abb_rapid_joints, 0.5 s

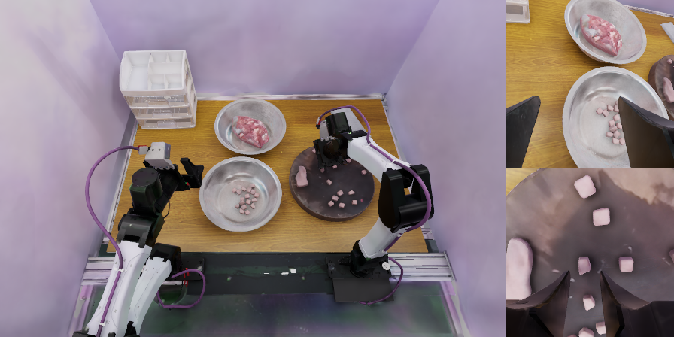R joints 12 97 67 -35 0 -3, 356 -227 78, 40 10 -91, 25 -97 1, 32. L joints -11 30 36 -19 4 -17, 251 236 247, 94 -25 -25, -17 -94 30, 86. Camera -169 45 965, 50 -1 -87, -1 -100 0
T_ROB_R: MoveAbsJ [11.9,96.9,66.6,-34.8,-0.3,-2.5], vmax, fine, tool0;
T_ROB_R: g_MoveTo 32.1;
T_ROB_L: MoveAbsJ [-11.0,30.2,35.8,-19.4,4.2,-17.1], vmax, fine, tool0;
T_ROB_L: g_MoveTo 85.6;

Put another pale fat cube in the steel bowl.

T_ROB_R: MoveAbsJ [11.5,99.8,64.0,-30.0,-1.2,-3.6], vmax, fine, tool0;
T_ROB_R: g_MoveTo 31.8;
